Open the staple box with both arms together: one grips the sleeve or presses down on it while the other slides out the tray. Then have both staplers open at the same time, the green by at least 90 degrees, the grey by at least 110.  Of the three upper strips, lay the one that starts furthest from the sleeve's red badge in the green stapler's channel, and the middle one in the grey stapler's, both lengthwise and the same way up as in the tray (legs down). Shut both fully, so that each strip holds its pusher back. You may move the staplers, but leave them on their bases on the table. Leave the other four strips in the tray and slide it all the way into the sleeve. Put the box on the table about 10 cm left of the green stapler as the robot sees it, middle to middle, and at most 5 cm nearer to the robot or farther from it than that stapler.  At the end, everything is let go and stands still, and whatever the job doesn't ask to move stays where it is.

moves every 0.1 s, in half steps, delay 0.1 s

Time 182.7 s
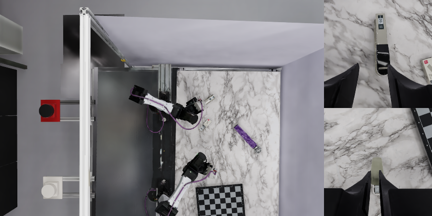C593 R552966156575563480476499403013 L537976257570557543553498415048

L493500504
hold
hold
hold
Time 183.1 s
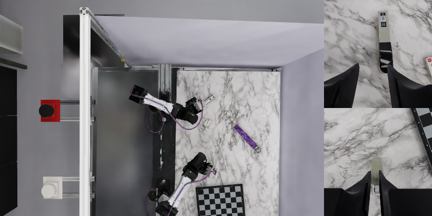C593 R552966156575563480476499403013 L536977257569558543553500415048

hold
hold
R494532501
R486560504
R486562504
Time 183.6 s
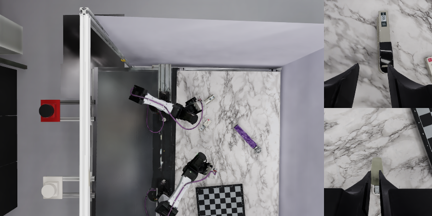C593 R552967155575563480476498403013 L536977257569558543553500415048

R472552512
R462536525505500497500
R450536530507500496500
R448542526505500497500
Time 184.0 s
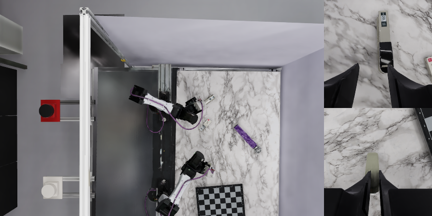C593 R548975155575563479476496403013 L536977257569558543553500415048

R460538515
R470538509
R477534509
R480532510
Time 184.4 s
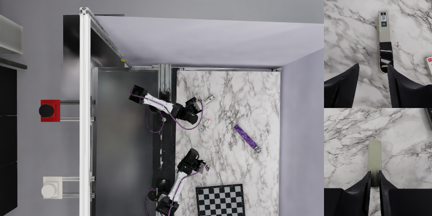C593 R542980157575563479476497403013 L536977257569558543553500415048

R480532510
R485522509
R488520507
R491520508
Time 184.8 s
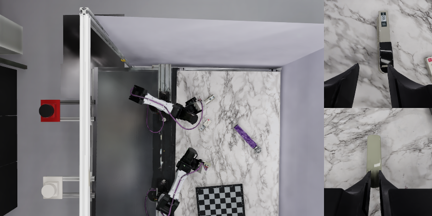C593 R541983157575563479475497403013 L536977257569558543553500415048

R492520507
R490522506
R490524506
R490520506
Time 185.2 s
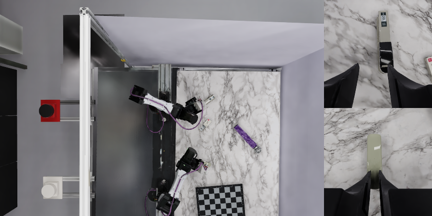C593 R541985157575563479475497403013 L536977257569558543553500415048

R491516505
R490512506
R490514506
R490514506
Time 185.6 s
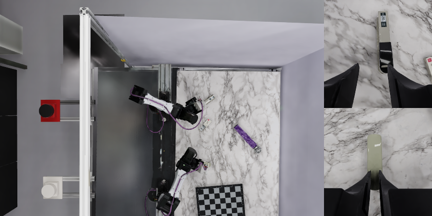C593 R541985157576562479475498403013 L536976257569558543553500415048

R490514506
R489512504
R491510505
R493506504
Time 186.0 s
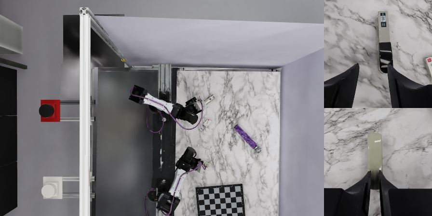C593 R540986158576561479475498403013 L536976257569558543553500415048

R495504503
R497504502
R497502502
R496502500
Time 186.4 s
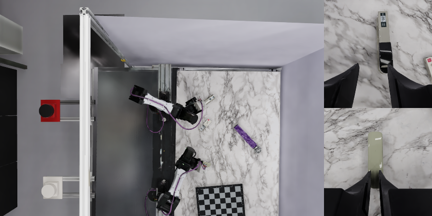C593 R540987158576561479475498403013 L536976257569558543553500415048

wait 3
R497494499
R499486498
R499476498
R500468500
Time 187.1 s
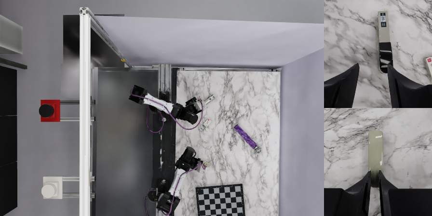C593 R540987158576562480475498403013 L536976257569558543553500415048

R489462504
R481454507
R476452510
R479452508504502495500
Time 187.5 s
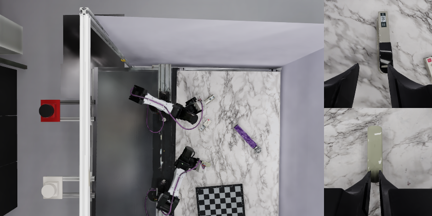C593 R537986159575563479476496403013 L536976257569558543553500415048

R487452505505502492500
R490454503505504492500
R494452506505504492500
R498450508507504491500
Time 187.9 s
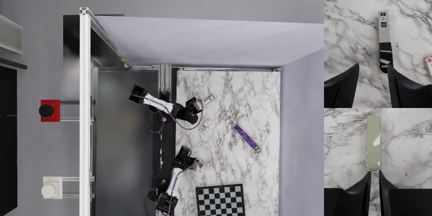C593 R532985159574564479477495403013 L536976257569558543553500415048

R498450508507504491500
R503454505505502490500
R508456505505502490500
R512456504505502490500
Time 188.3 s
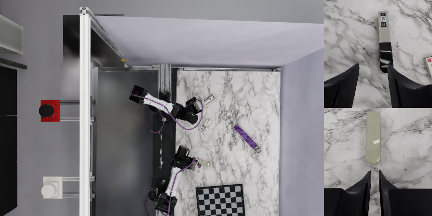C593 R530984160573565479477495403013 L536976257569558543553500415048

R515456505505502490500
R515458505505502490500
R516458507505502490500
R515462505505502490500
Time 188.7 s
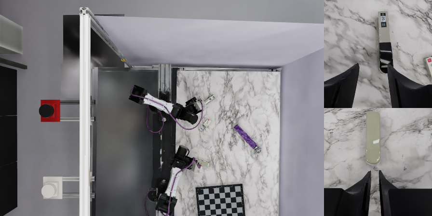C593 R530982160574565480477497403013 L536976257569558543553500415048

R513472502502502492500
R509488495499502494500
R506498494
R504502495
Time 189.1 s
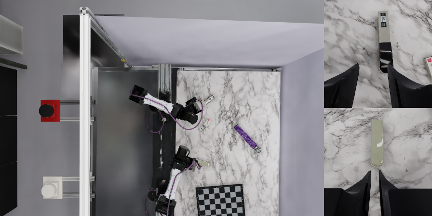C593 R531979161576562481476500403013 L536976257569558543553500415048

R501502497
R501504497
R499504498
R500504500
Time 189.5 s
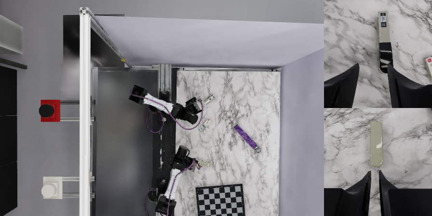C593 R531978160576562480476499403013 L536976257569558543553500415048

R500504500
R500504500
R500504500
R498504501
R498504501
R498504501
R500504500
R500504500
R500504500
R498504501
R498504501
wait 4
R497482476500496500500 L504490491501508506500
R496466451500492500500 L506482483503518512500
R494450431500488500500 L508472474505526516500
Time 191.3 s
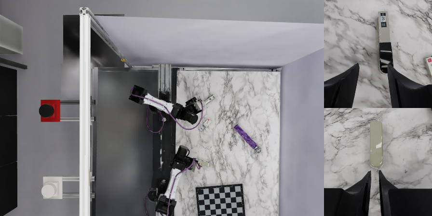C593 R531978160576562480476498403013 L536976257570558543552500415048

R495440417503486501540 L511474461505532520500
R496444416501484502540 L507486454505536525500
R491460412496482505540 L506496448505538527500
R490470413492480507517 L505500446503538528512
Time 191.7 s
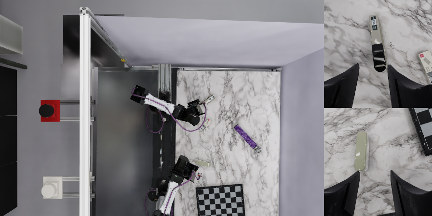C593 R531969147578560485479502402053 L539972253571560537542506409048

R487472417492478507513 L505500446502538527512
R487474417492476507500 L506500443504538526509
R486474418492476507500 L504504441503540524513
R486478418491474508500 L504504441503540524512
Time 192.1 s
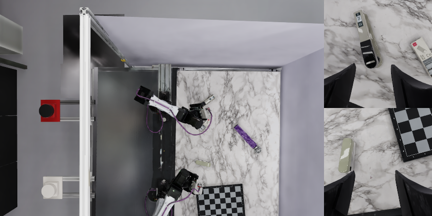C593 R531962133580560489484503401068 L540972247568568529526514405061

R484482419489474509500 L506504443501538525508
R482486420487472510500 L506506443501538525512
R482486422488468512500 L506508443501538525512
R482488427490466511500 L506508443501538525509
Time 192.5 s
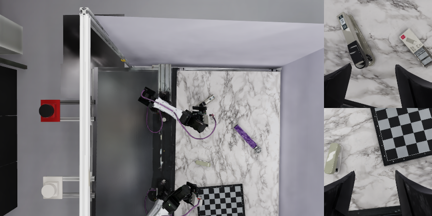C593 R530955116580559491487503401068 L543974239564574520507519402082

R484498461492466510500 L506512436502544527500
R488504500493466509500 L509514429504548530500
R494508529495466508500 L509520425503552533500
R499506529499474505500 L508522423503554533500
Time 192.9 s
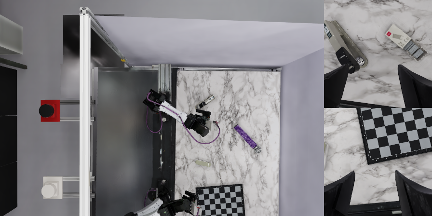C593 R528954108579561493492500400068 L545976231557581512487523404083

R500502523501480502500 L505526427502554534500
R501500521502484499500 L501530427502554534500
R502498515502488499500 L498520445500542528500
R503496510502494496500 L495522452501540525500
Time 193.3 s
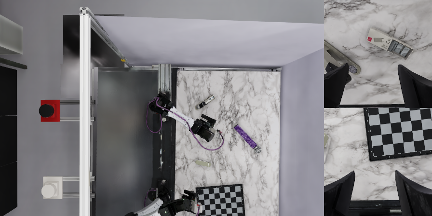C593 R527955110578563498498499400068 L548980223548587504466523409083

R504496507 L493522457500536523500
R505496504 L496524458500536523500
R505496501 L493518465498528520500
R504498500 L491516473497524518500
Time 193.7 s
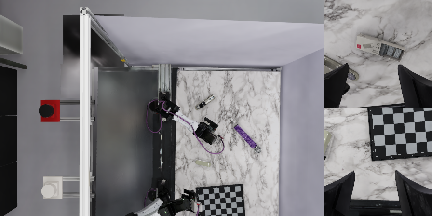C593 R527954111578562501501499400068 L549985219540592500449522417083

L490512476496522516500
L491514477496522516500
L489518478499522517500
L490518480498520515500
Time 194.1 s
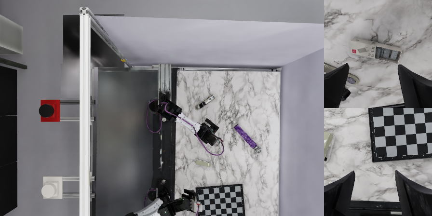C593 R528954111579562501501500400068 L549987217536593498443521421083

L492516479498520515500
L495512480495516515500
L495506480495512510500
L494500483493510509500
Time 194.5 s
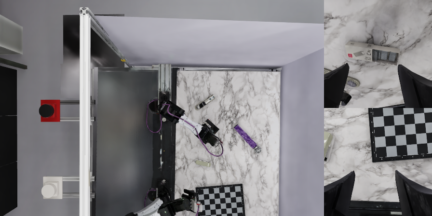C593 R528954111579562501501500400068 L548990217531595498437519425083

L493498485492506507500
L493496485492506507500
L493496485492504507500
L496496489494504506500
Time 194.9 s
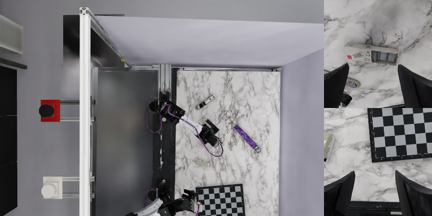C593 R528954111579562500500500400068 L548990216531595497435518426083

L494498494496502505500
L493502500
L493504504
L496502505
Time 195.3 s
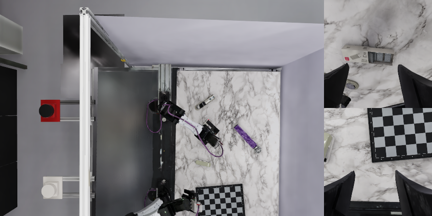C593 R528954111579562500500500400068 L548989214529595493434515427083

L498502504
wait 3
L501514502
L501526502
L500538500
